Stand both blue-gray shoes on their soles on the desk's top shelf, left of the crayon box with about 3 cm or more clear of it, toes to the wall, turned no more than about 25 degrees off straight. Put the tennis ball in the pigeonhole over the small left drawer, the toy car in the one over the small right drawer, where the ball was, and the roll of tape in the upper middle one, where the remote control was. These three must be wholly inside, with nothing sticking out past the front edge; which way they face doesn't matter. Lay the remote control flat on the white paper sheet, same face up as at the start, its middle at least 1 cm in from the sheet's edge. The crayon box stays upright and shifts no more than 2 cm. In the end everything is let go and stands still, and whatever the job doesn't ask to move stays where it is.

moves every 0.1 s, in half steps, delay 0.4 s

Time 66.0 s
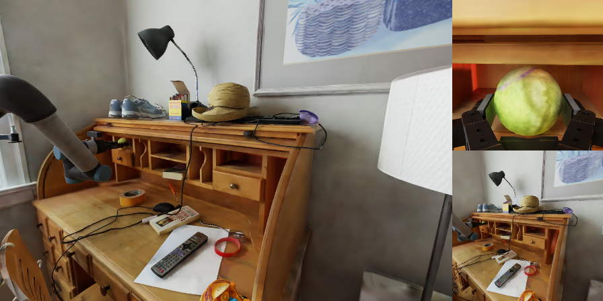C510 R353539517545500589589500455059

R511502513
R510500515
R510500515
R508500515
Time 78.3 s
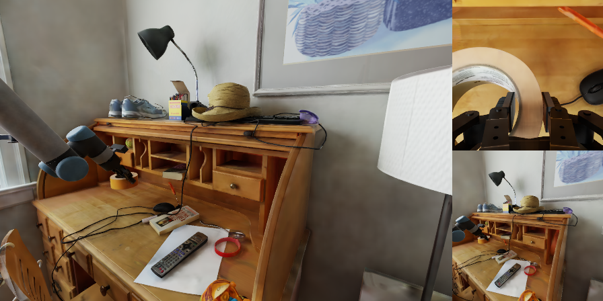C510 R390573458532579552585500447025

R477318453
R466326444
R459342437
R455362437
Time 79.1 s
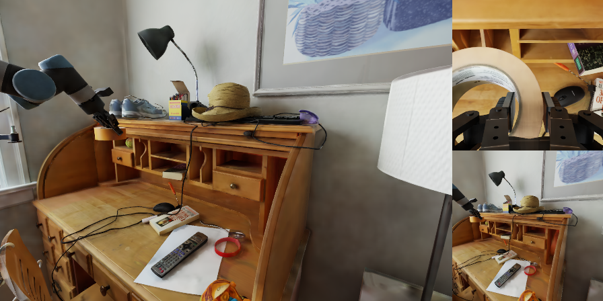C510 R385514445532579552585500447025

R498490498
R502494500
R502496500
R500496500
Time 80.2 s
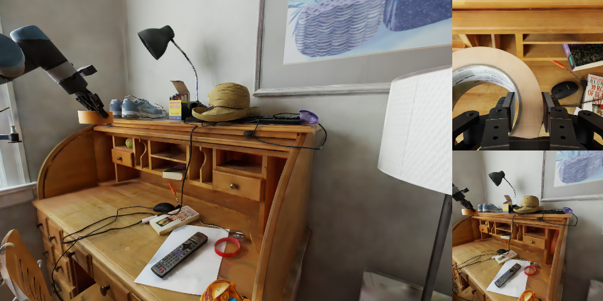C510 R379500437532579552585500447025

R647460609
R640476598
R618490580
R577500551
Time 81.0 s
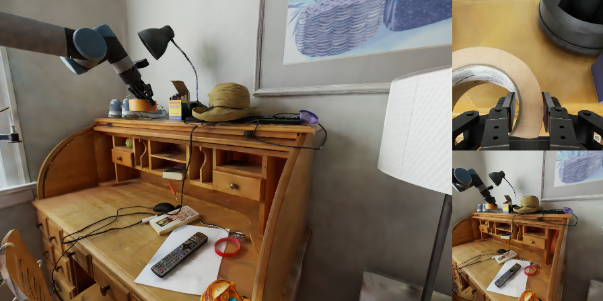C510 R417486466533579553585500447025

R502506500
R500506500
R500504500
R500504500
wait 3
R504520504
R509554513
R510566517
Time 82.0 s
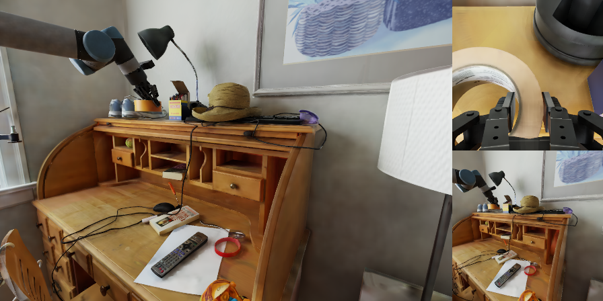C510 R420487468532579552585500447025

R505542511
R502512504
hold
hold
hold
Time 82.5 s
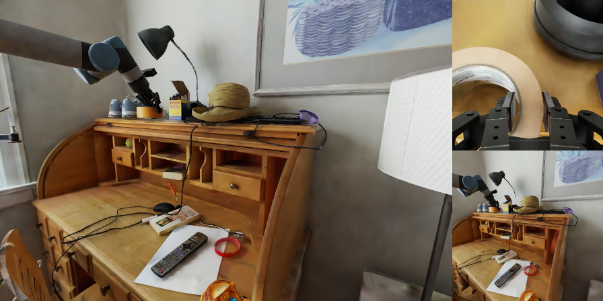C510 R421495470532579552585500447025

hold
R498500500500500500522
R498498500500500500522
R500498500500500500522
R500498500500500500514
hold
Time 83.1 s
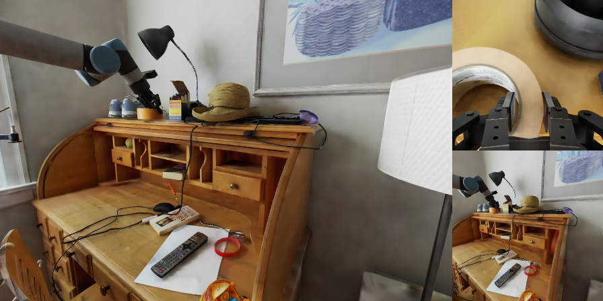C510 R422496470532579552585500447025

hold
hold
R490474483
R471428452
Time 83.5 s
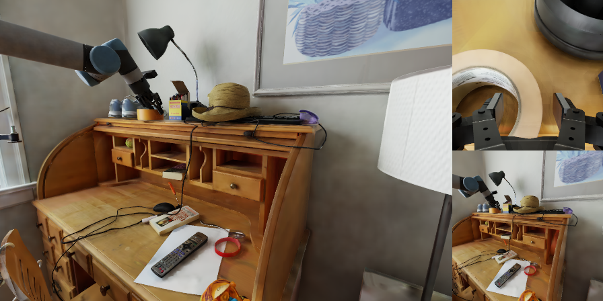C510 R421496470532579552585500447047

R464410442
R476440461
R493480487
R500496498
hold
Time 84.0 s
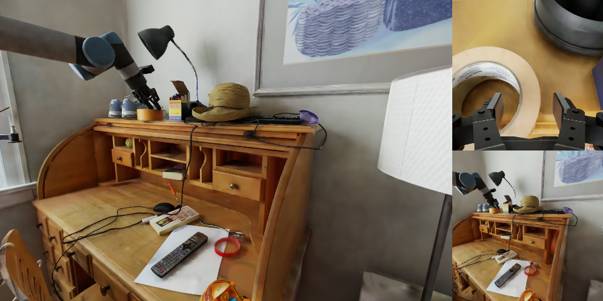C510 R418489466532579552585501447047

hold
R500498500500500500529
R500498500500500500529
R500498500500500500527
R500500500500500500514
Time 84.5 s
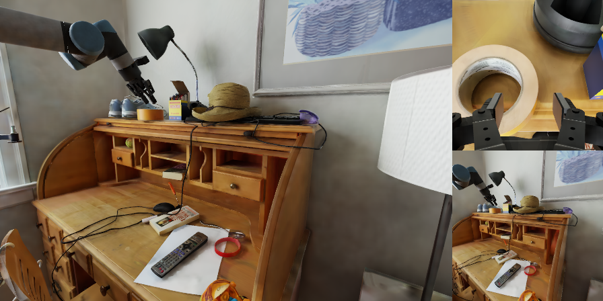C510 R417484463532579552585500447047

hold
hold
hold
R500498500501496494500
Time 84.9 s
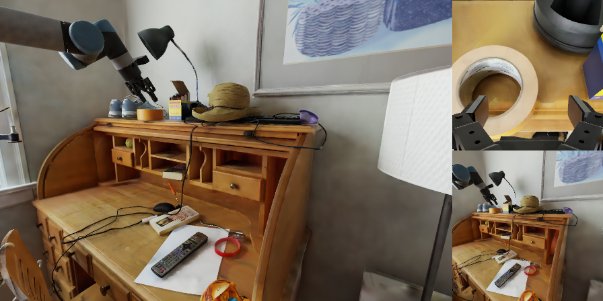C510 R417484463532579552585501447074

R496494496502486482500
R491490491504474466500
R482484484506464450500
R472482477505460438500
R465480470502458430500
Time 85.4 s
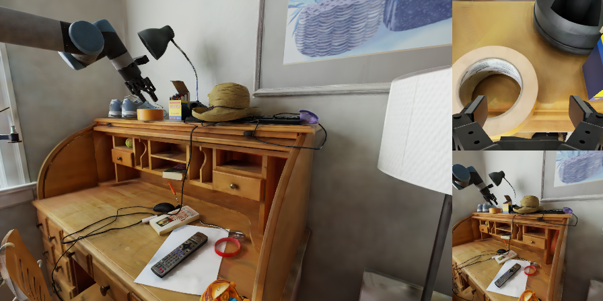C510 R417483463533578553586499449075

R460482465500462430500
R458484463499468434500
R461488467500476448500
R474494477498486466500
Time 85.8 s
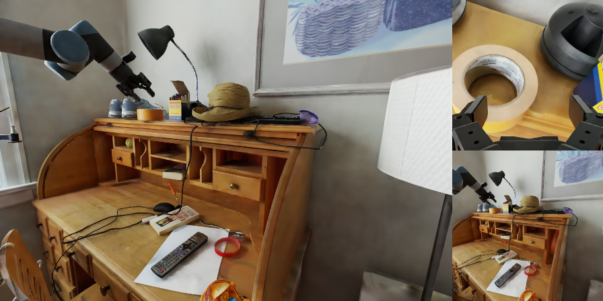C510 R413480460543564564590471468075

R489500489498494486500
R498504496
R500504500
R498504500
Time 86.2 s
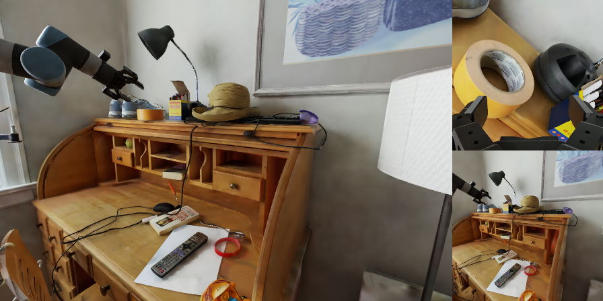C510 R406477454552545573577438484075

R500504500
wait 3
R500504502500500498500
R503510506501496492500
R507518513500492484500
R508526517499488474500
R508534517498488468500
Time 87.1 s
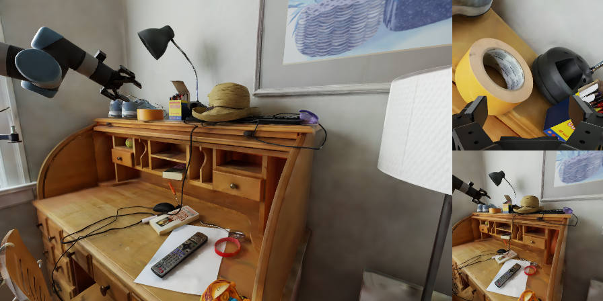C510 R405477453552544573574435486075

R504540517498486462500
R500544514499484458500
R493546511497484451500
R487546507497486451500
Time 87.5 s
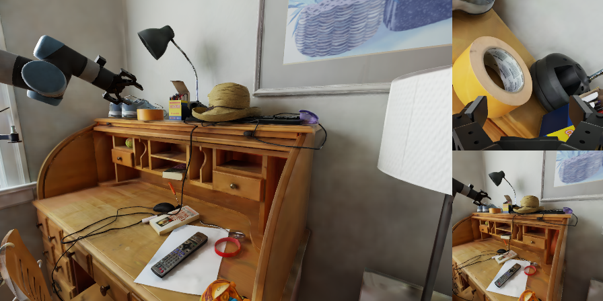C510 R406480455553537576567426490075

R480544500497488451500
R476542495497490453500
R473538491497492453500
R471534489497494459500
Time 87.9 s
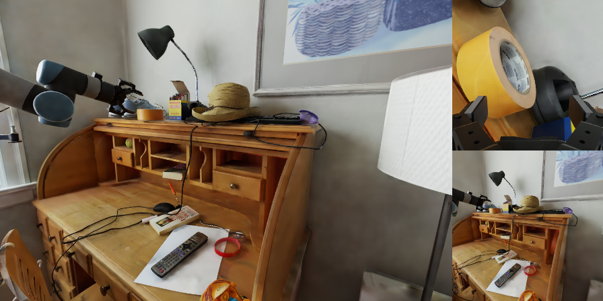C510 R406487457555523581544410496075

R471528487498494466500
R477520489499496476500
R487514494500498484500
R494508497499500494500
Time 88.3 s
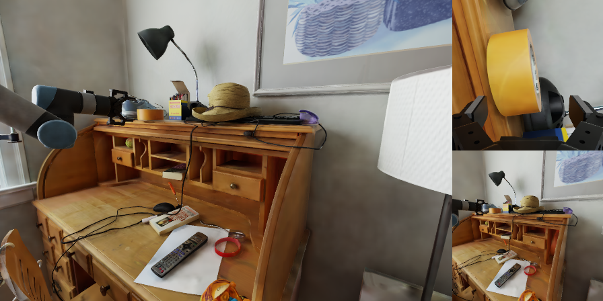C510 R402494456554507584515401499075

R498504500
hold
hold
hold
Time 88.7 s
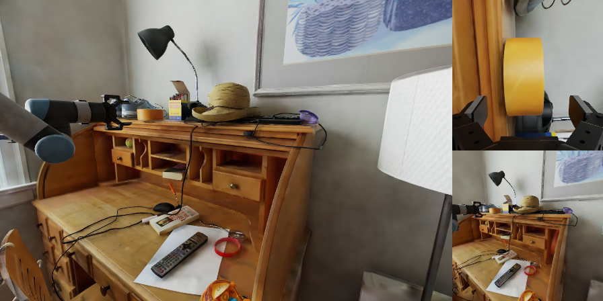C510 R398497454553500585500400500075

R517500526
R548504572
R558506593
R537506561
R510502519
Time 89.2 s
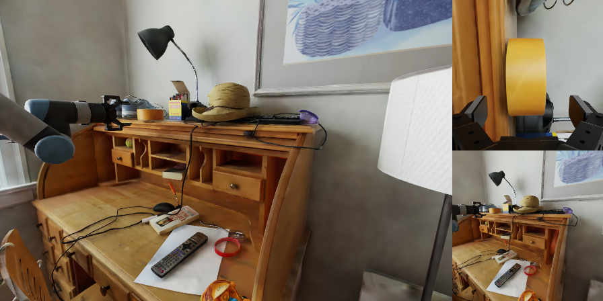C510 R398497454553500585500400500075

hold
hold
hold
R500500500500500500460
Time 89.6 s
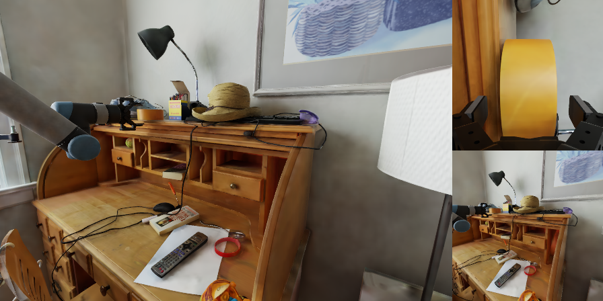C510 R405498466553500585500400500075

R500500500500500500460
R500500500500500500460
R500498500500500500460
R502500500500500500460
R502500500500500500460
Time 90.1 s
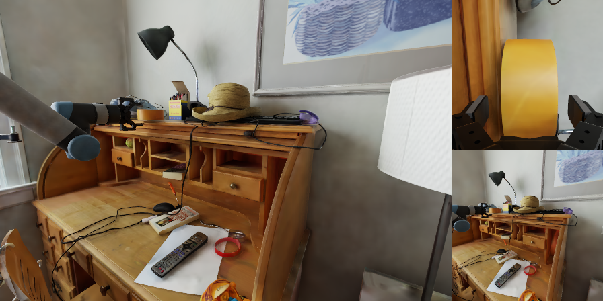C510 R405498466553500585500400500066

R500500500500500500460
hold
hold
hold
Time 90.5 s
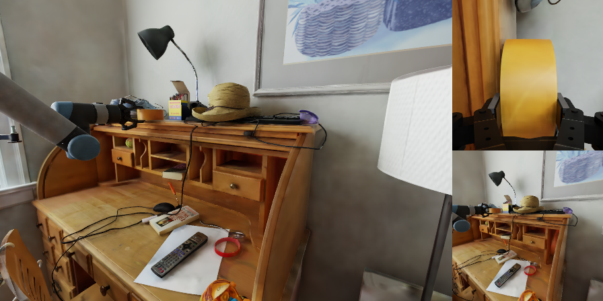C510 R405498466553500585500400500045

R478476461507502495490
R434434390516506486490
R413420361520508482490
R440446409513506487490
R479482471504502496490
R498496498
R498496498
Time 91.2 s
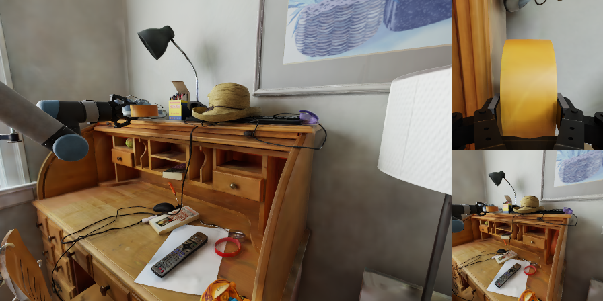C510 R399492455555493583495400495045

hold
hold
hold
hold
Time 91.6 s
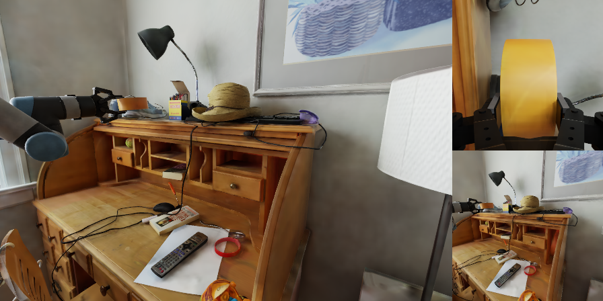C510 R394488448556489582492401492045

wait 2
R500524496
R500582484496504504490
R494646465491510507490
R482676448489512511490
R474660441489512511490
R477610453491508507490
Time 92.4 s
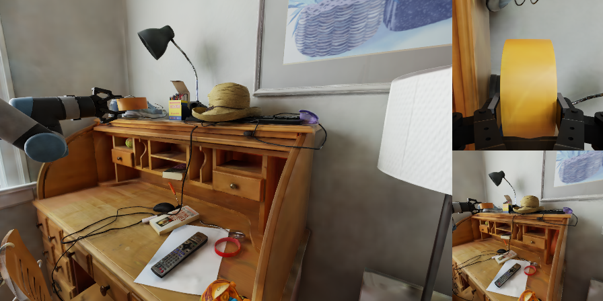C510 R394490447556488582492401491045

R489552477496504504490
R498516496
R502504502
R502504502
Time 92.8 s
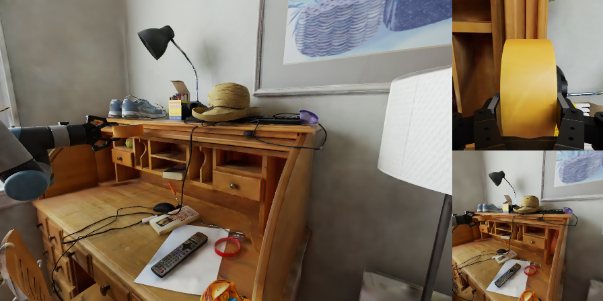C510 R390517438562496579497400498045

R502504500
R502504500
hold
hold
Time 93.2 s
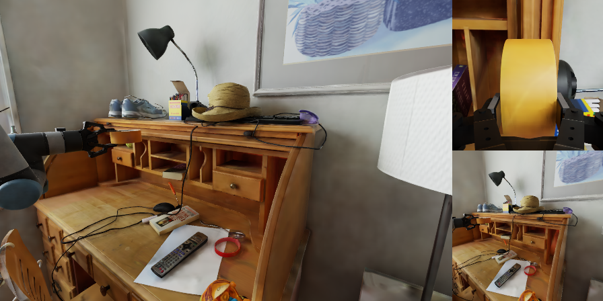C510 R389521436563498578498400499045

hold
R513522508498496500490
R538570520498486502490
R558616523498478504490
R551610512500478504490
R526560501500488502490
R506514499
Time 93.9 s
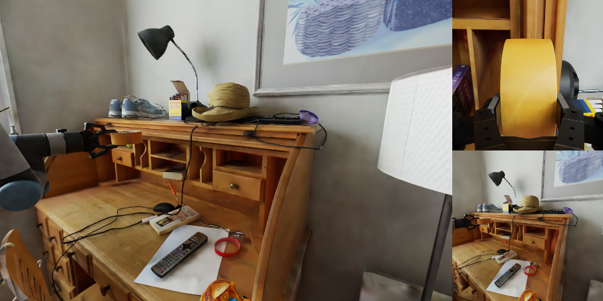C510 R391524437561498579498400499045

hold
hold
hold
R511500513
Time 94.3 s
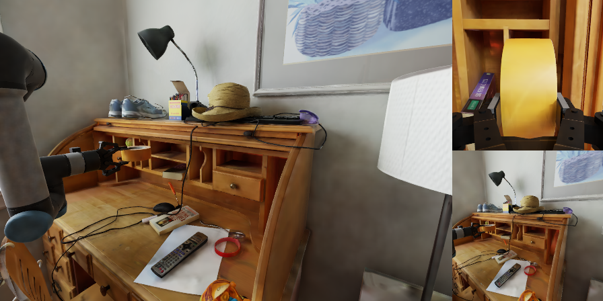C510 R398540439552500585500400500045

R537506544
R571514588
R589516623
R585512636
R568508626
R542504589
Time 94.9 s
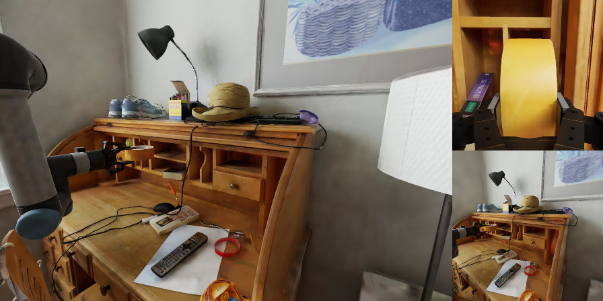C510 R402540444552500585500400500045

R517504542
R503504510
R500506500
R500504500
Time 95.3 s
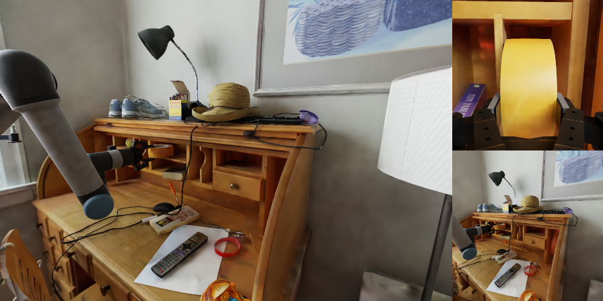C510 R417542467552500585500400500045

hold
hold
R500502500500500500521
R500502500500500500521
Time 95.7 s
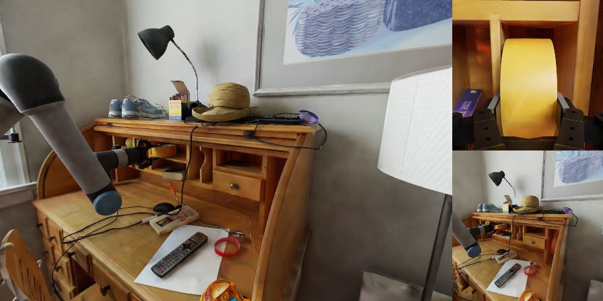C510 R418542470552500585500400500045

R500500500500500500521
R500500500500500500514
hold
hold
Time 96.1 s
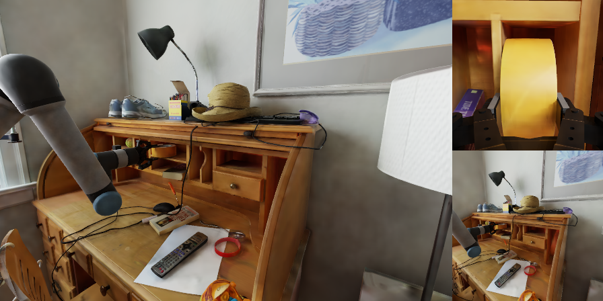C510 R418542470552500585500400500048

hold
hold
hold
hold
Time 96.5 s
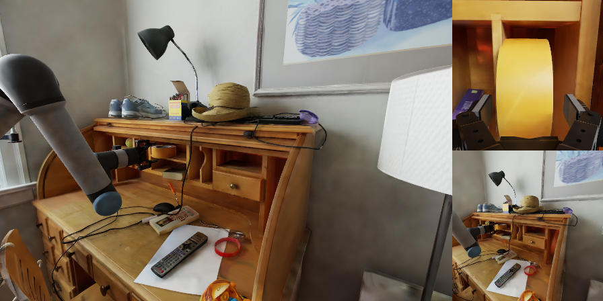C510 R418542470552500585500400500066

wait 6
R488502481
R466504444
R456502429
R471498452
R492494485
R500494498
R500496498
R500496498
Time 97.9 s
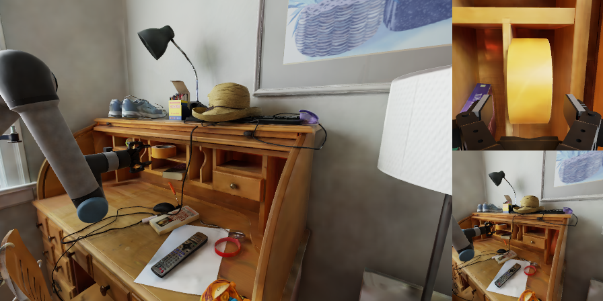C510 R413543461552500585500400500066

R500496500
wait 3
R502498502500500500460
R502498502500500500460
R503500506500500500460
R505500509500500500460
R507500513500500500473
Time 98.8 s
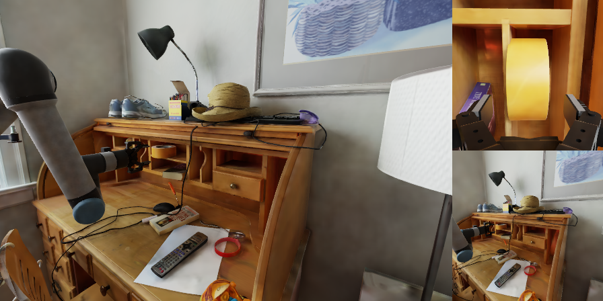C510 R412543461552500585500400500065

R508502515500500500483
R508504517
R510506519
R510508519
